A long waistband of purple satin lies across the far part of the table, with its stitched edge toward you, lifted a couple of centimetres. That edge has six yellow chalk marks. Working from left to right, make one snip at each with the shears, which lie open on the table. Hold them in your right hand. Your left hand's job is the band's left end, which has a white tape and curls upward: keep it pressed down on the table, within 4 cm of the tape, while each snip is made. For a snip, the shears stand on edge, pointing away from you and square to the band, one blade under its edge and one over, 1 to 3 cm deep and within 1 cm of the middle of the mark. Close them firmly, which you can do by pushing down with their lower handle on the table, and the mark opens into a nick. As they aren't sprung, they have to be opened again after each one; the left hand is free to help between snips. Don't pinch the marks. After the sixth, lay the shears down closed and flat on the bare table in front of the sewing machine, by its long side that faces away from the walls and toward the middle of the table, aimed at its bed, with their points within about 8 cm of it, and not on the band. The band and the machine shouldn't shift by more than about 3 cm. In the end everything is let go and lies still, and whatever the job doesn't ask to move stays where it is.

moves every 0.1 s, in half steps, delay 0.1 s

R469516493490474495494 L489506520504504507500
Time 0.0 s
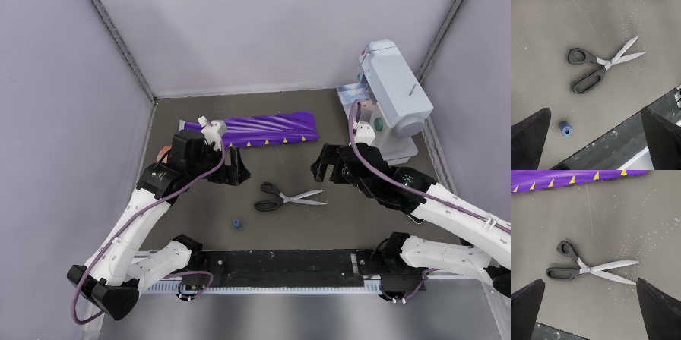C560 R534673346469553579592536512092 L472672345554563555584463461091

R437534485481450487494 L478512538506508515500
R408564483467422474483 L451522583510502528492
R389578485459406466487 L431526618513494536492
R399578496453410460478 L418524641511482536488
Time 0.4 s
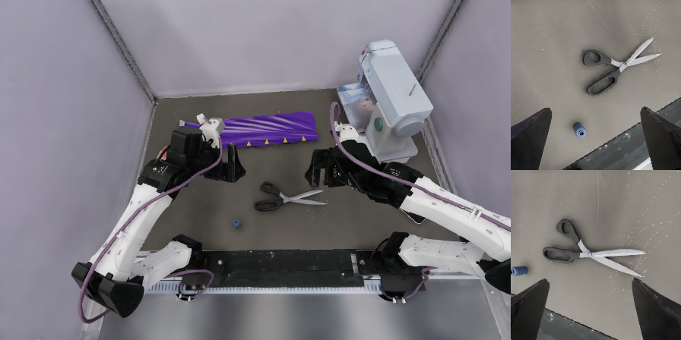C560 R527681345460565564592530526079 L466676351547568556588470463087

R419576501452420458486 L409514652513472536493
R442568500451430454478 L404506649514464533489
R458568498448436451487 L402498648514462533493
R470564490442436444478 L400504642510462533489
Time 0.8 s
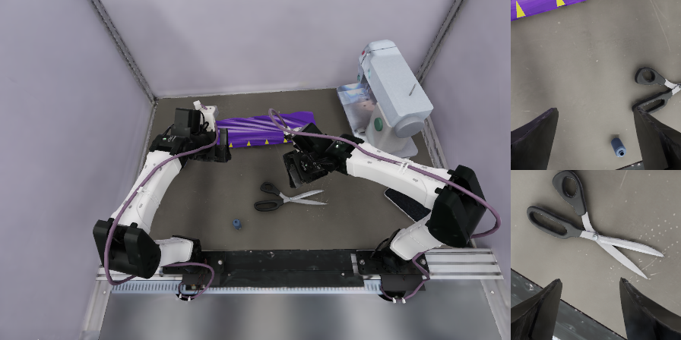C560 R514697348463588529584519550054 L453686370525578557596485478075

R484560482434436440486 L401512638503462532493
R492546481435442442480 L402516627499462534489
R501536483436446444488 L402518620497464534493
R461550524473480472492 L442510602499478517492
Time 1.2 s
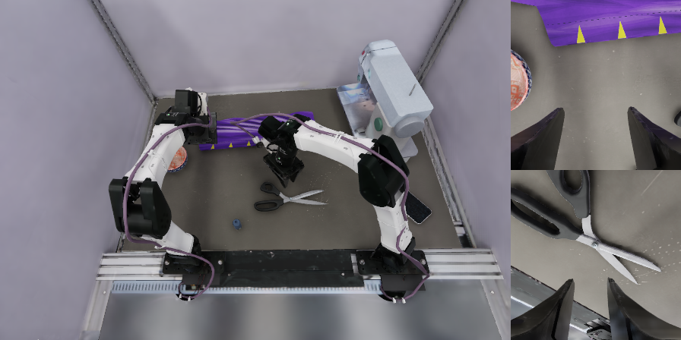C560 R506709352486599497574513566031 L439693389503583556600499496063

R417568566508508498500 L479506585499490498500
R427562557517516509500 L501494552504498491500
R437546548518514511500 L506486527504500493500
R459522531513508509500 L503482512505500494500
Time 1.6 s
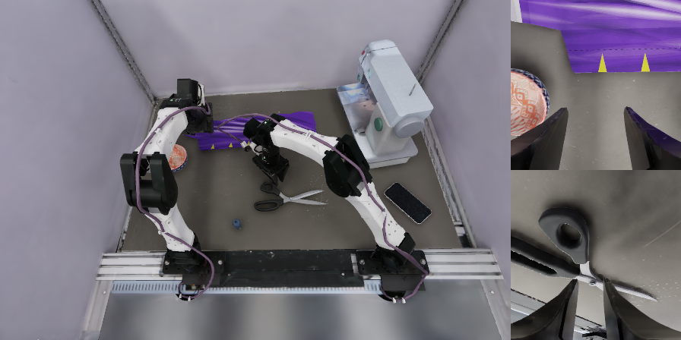C560 R497721359491599492573512567026 L434697400496585553600503503057

R474504518508504506500 L503480512505500494500
R482494511507502502500 L503480512505500494500
R486490508 L503480512505500494500
R487490506 L500484508505500496500
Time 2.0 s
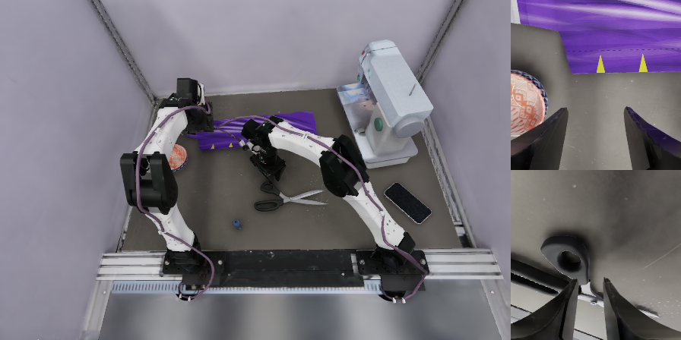C560 R495724362489599495574512566026 L435696401497584554600502502057

R490494501 L499494504
R495496497
R499500496
R501500498
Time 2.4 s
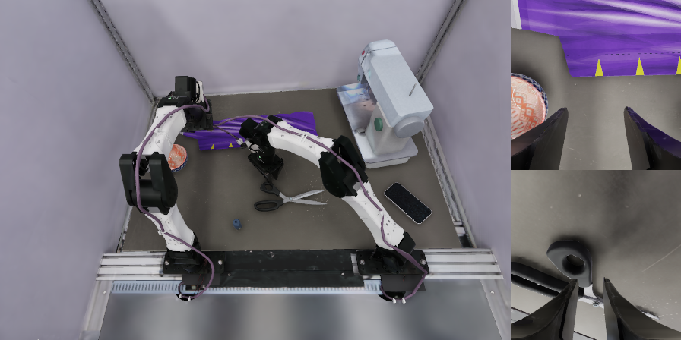C560 R493723363488599497574511566026 L435695402498583555600501503057

hold
R504498499
R504498499
R504498499
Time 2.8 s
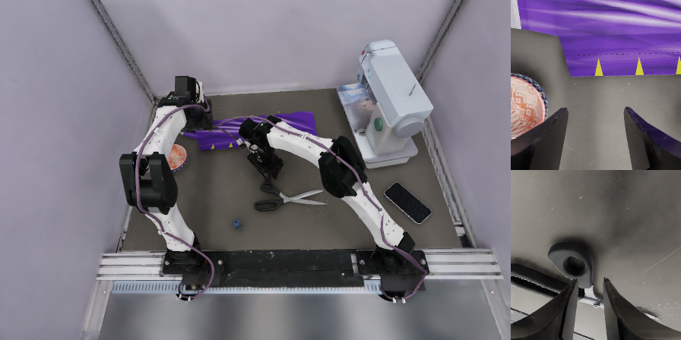C560 R493723363488599497574510566026 L435695402498583555600501503057

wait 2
R499508498
R497516497499498498500
R494528495497498497500
R494538495494498495500
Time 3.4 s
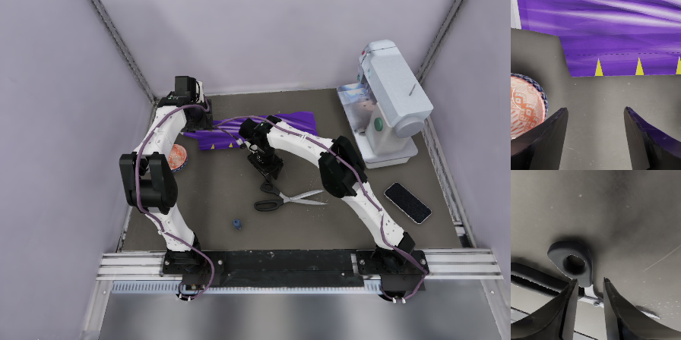C560 R493724362489599497574510566026 L435695402498583555600501503057

R494544495494498495500
R495542497494498495500
R495526497
R492512500
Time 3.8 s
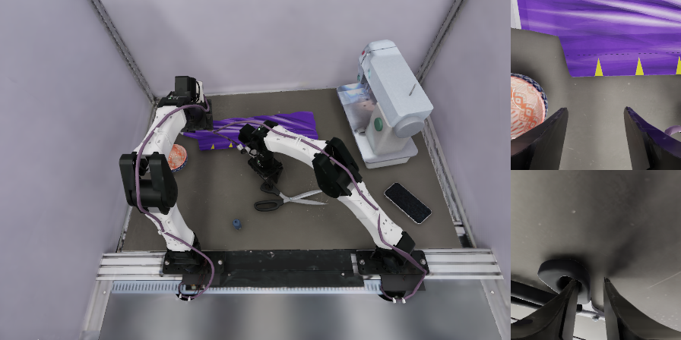C560 R493730362493600493575510566026 L435695402498583555600501503057

R494504500
R494504502
R494504500
R494504500
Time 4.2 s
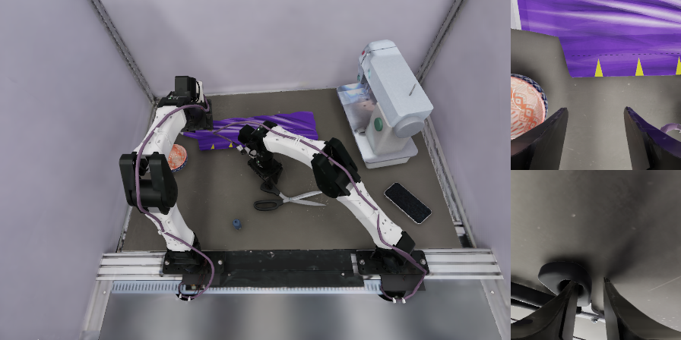C560 R493731362493600493575510566026 L435694402498583555600501503057

R494504502
R494504500
R496504499
R496504499
R496502501
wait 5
R500502500500500500475
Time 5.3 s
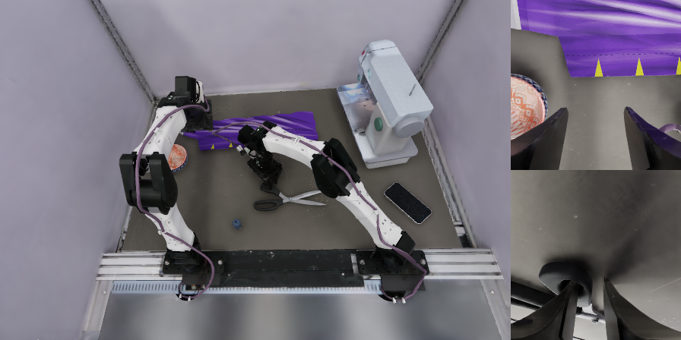C560 R493731362493600493574510566026 L435695402498583555600501503057

R500502500500500500475
R501502502500500500484
R502502501502500499489
R502502501500500500489
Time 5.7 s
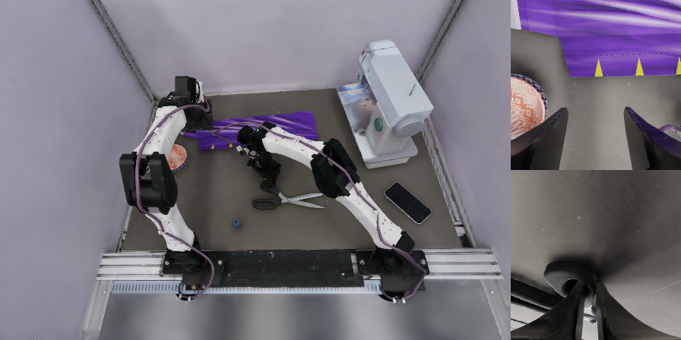C560 R492731361493600493574510566012 L435695402498583555600501503057

R502502501500500500489
R502482501503500503490
R502460501506500507490
R515438510520482496490
R528414519533462486490
R515368535559436483490
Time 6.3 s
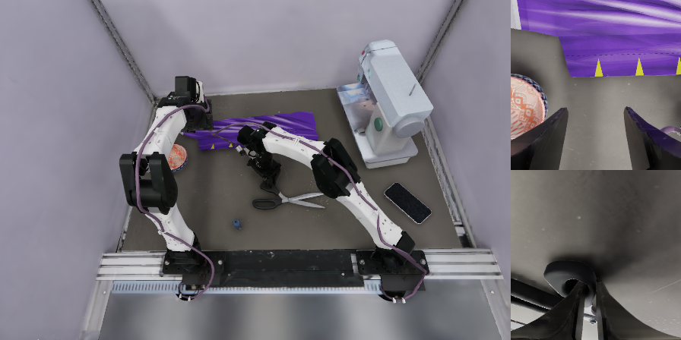C560 R492731362494600495572508568012 L435695402498583555600501503057

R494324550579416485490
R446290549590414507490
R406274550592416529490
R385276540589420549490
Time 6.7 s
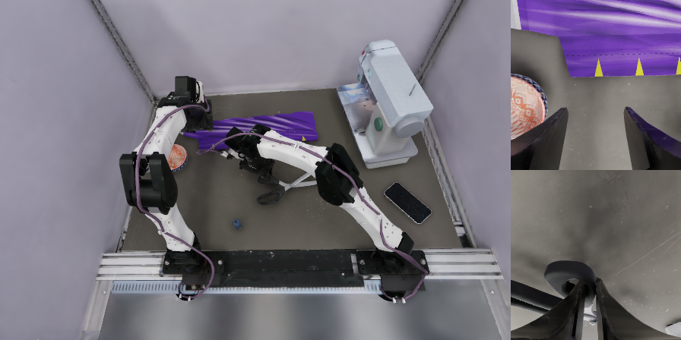C560 R487716365494597523543481588012 L435695402498583555600501503057

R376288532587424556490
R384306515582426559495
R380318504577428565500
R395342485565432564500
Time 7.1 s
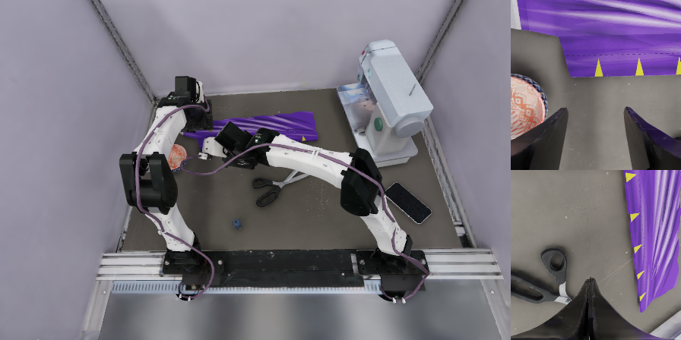C560 R471692367458578547516456588000 L435695402498583555600501503057

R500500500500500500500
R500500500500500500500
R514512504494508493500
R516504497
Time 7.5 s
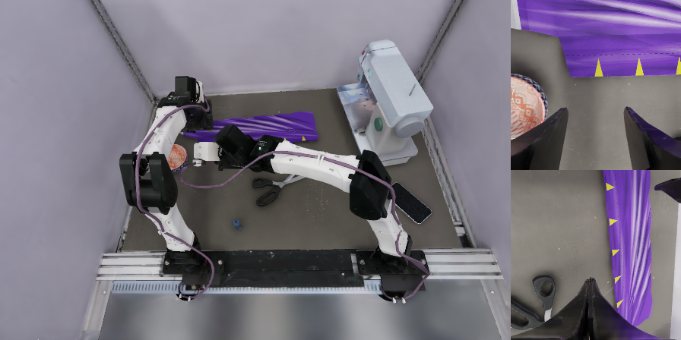C560 R463688366445569547508448585000 L435695402498583555600501503057

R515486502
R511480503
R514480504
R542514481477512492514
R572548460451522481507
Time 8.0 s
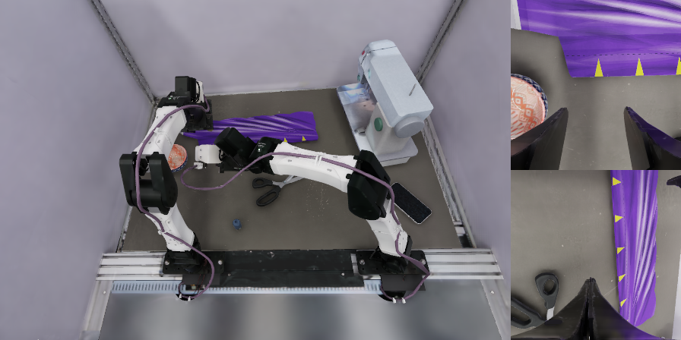C560 R464690365446571546507449586000 L435695402498583555600501503057

R601574439420536469511
R617586428401546462500
R613580429395550462512
R611582424392548459508
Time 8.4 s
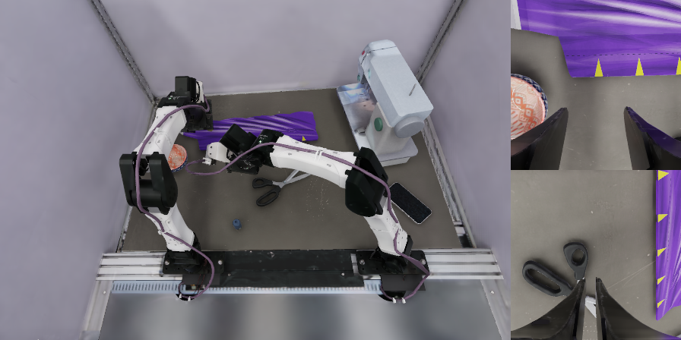C560 R476698361461587529516475595013 L435695402498583555600501503057

R588574443408540464512
R561560467427532471507
R501556533477514494505
R453558587519496513500
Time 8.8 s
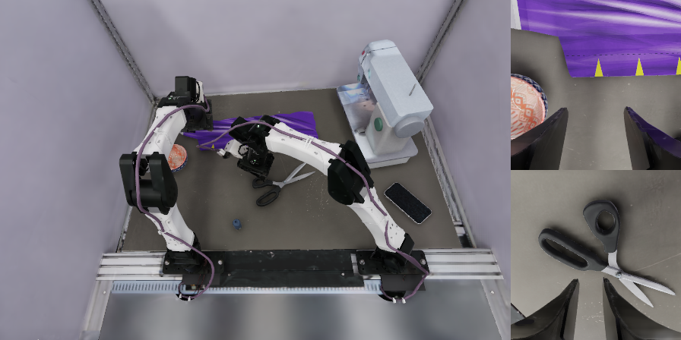C560 R487711359478598501533507594025 L435695402498583555600501503057

R456554571524492512500
R468548547516492506500
R488530522506496500500
R498520509
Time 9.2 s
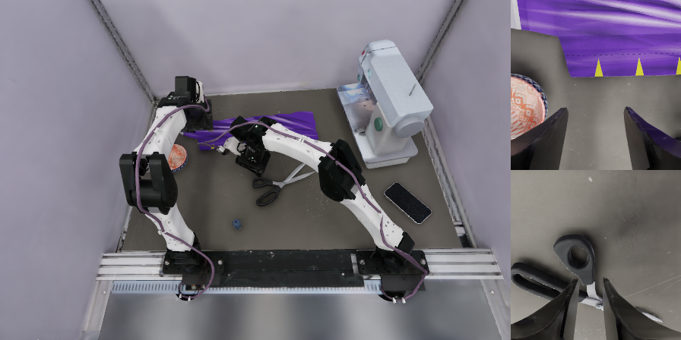C560 R482719368475597506533503594025 L435695402498583555600501503057

R500506506
R498500507
R499500504
R499500504
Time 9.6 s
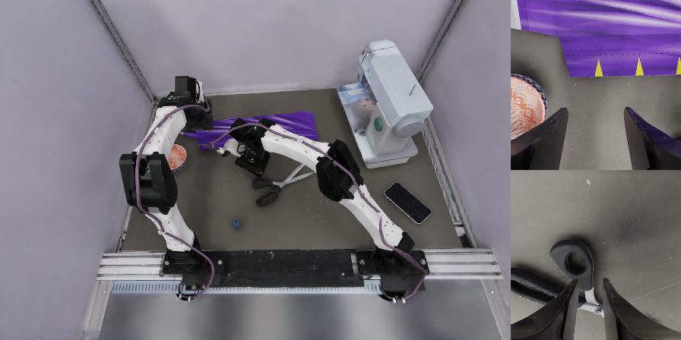C560 R482721368475597506533503594025 L435695402498583555600501503057

R499500504
R499500504
hold
hold
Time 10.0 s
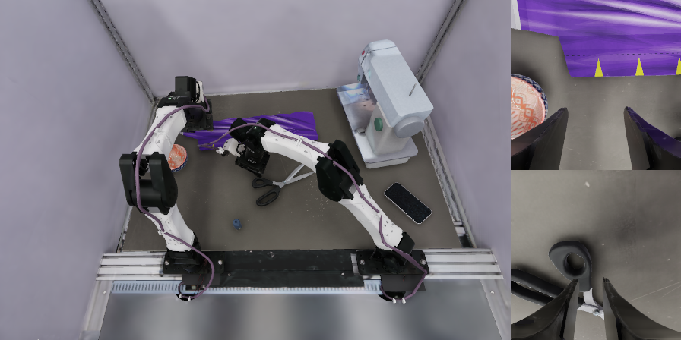C560 R482721368475597506532502595025 L435695402498583555600501503057

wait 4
R503500497
R503500497
R503500497
hold
R503516497500496494500
R505530494501494489500
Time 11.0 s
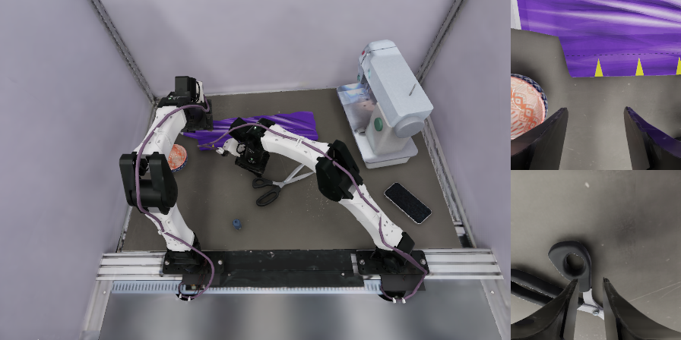C560 R482721369475597506532502595025 L435695402498583555600501503057

R502540493499494490500
R497544490495496491500
R493540492494498493500
R491538492494498495500
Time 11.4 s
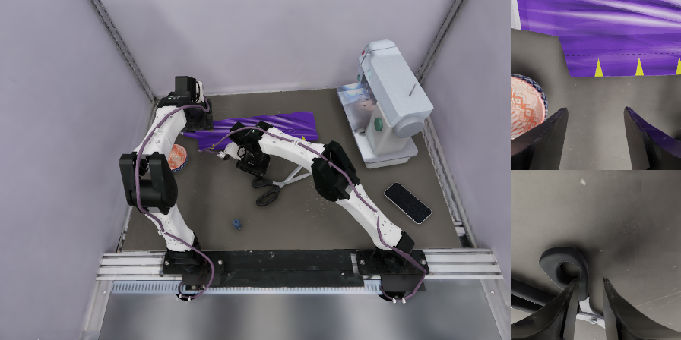C560 R483727369480598505531502595025 L435695402498583555600501503057

R493524492
R497514488
R495502491
R495502491
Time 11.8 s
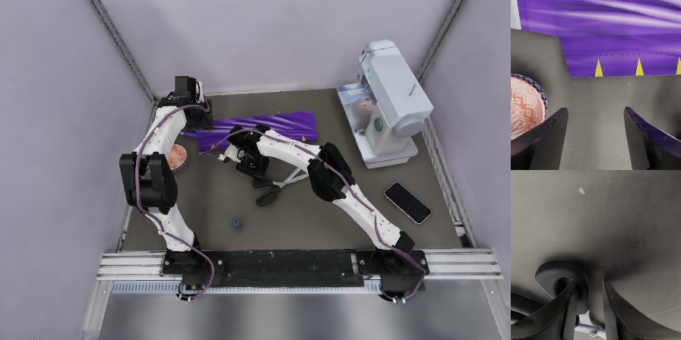C560 R483731369482598503531503595025 L435695402498583555600501503057

R495502491
R495502491
R496502493
R496502493
R496502495
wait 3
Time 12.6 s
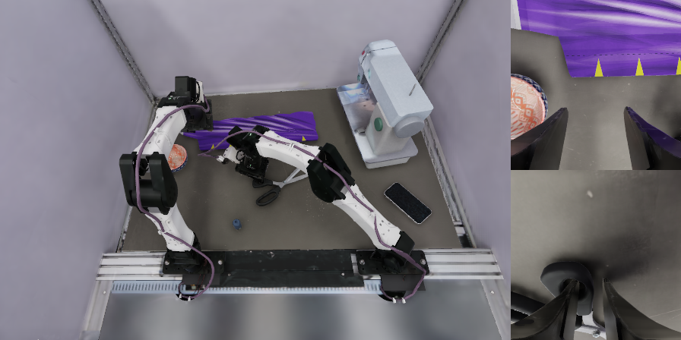C560 R482731368482598503530503595025 L435695402498583555600501503057

hold
R502504499500500500495
R502504499500500500495
R502504499500500500476
R502504499500500500480
R502504499500500500488
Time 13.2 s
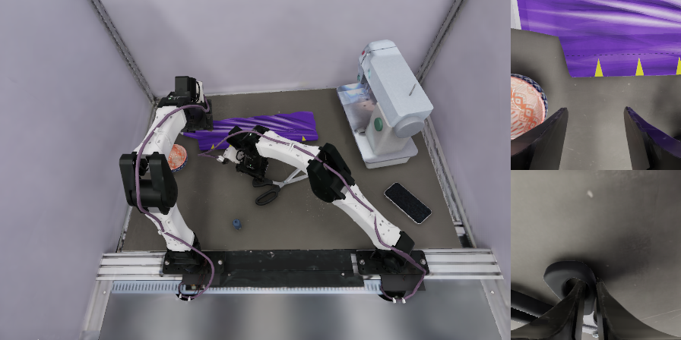C560 R482731368482598503530502595012 L435695402498583555600501503057

R500504500500502500490
R500504500500502500490
R500504500500502500490
R500492500501502502490
R500478500503502503490
R500466500504502505490
R500454500504502507490
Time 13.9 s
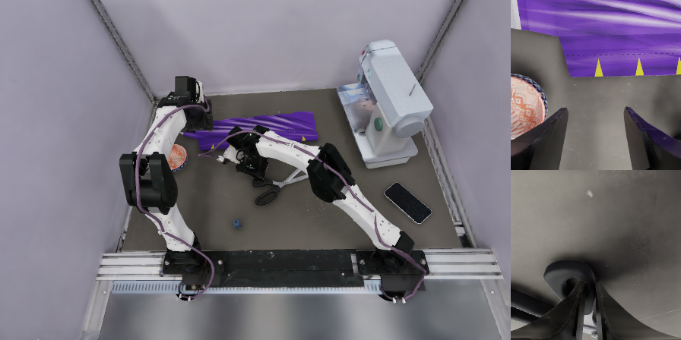C560 R482731368482598503529502596012 L435695402498583555600501503057

R500454500504502505490
R500456500504502505490
R500456500504502505490
R500456500504502505490
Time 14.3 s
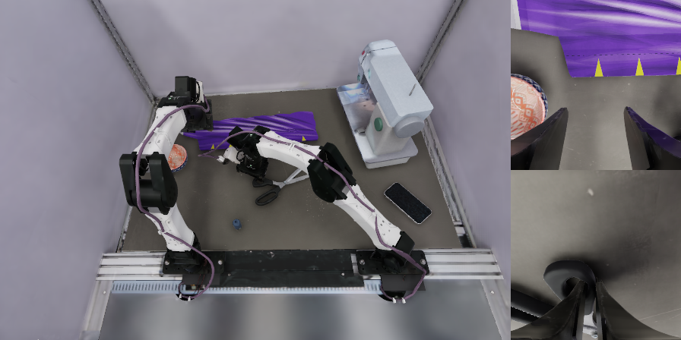C560 R482731368481598504529502596012 L435695402498583555600501503057

R499456502504502505490
R499456502504502505490
R499456502504502505490
R497458503504502505490
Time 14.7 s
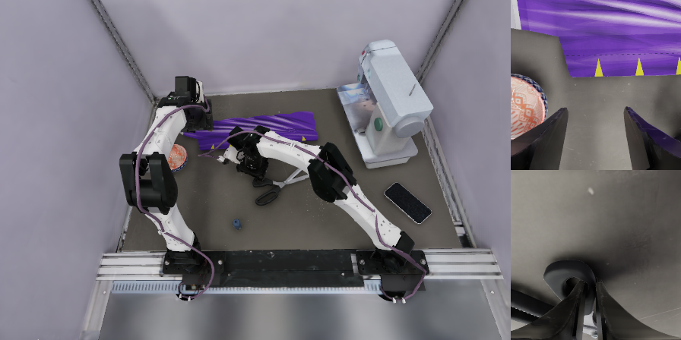C560 R482730368481598504529502596012 L435695402498583555600501503057

R497466503
R498482501
hold
R498504501
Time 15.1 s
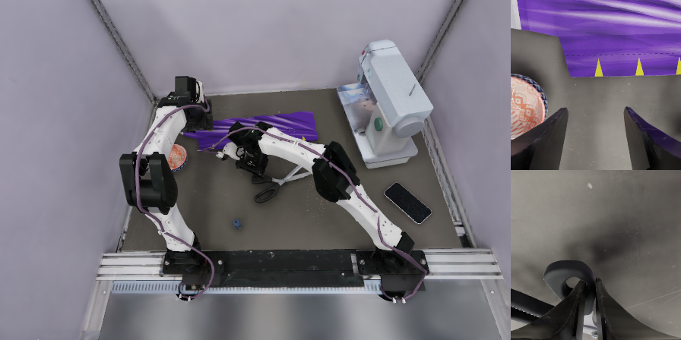C560 R482725368479598506530501595012 L435695402498583555600501503057

R497504503
R497504503
R497504503
R497506503
